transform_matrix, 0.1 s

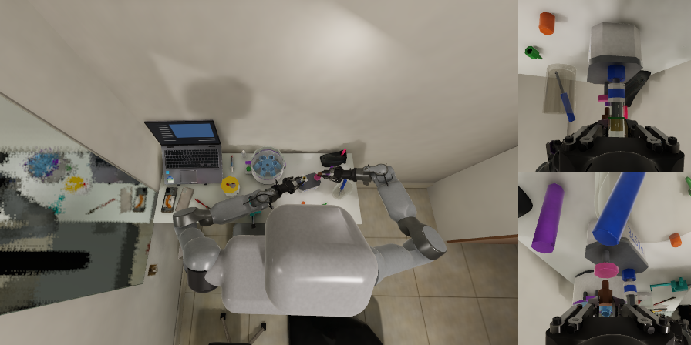R 464 -264 148, 22 81 -54, -97 26 0, 19. L 433 -170 147, 47 -83 -30, 87 50 0, 24. Camera 29 41 1296, 36 2 -93, 2 -100 -2
right matrix: -0.144 -0.965 0.218 0.464 -0.524 0.261 0.810 -0.264 -0.839 0.003 -0.544 0.148; gripper: 0.019
left matrix: -0.147 0.868 0.474 0.433 0.265 0.496 -0.827 -0.170 -0.953 0.004 -0.303 0.147; gripper: 0.024

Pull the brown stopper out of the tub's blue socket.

right matrix: -0.150 -0.966 0.212 0.462 -0.525 0.260 0.810 -0.265 -0.838 0.010 -0.546 0.147; gripper: 0.000
left matrix: -0.150 0.869 0.472 0.432 0.269 0.496 -0.826 -0.170 -0.951 0.004 -0.308 0.152; gripper: 0.000
